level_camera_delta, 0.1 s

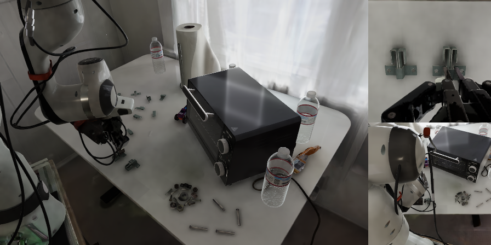R -284 619 647, -1 100 0, -75 0 67, 11. Camera 647, -5 62 78, 100 9 0

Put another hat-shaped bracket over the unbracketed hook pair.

R500502501500500500490
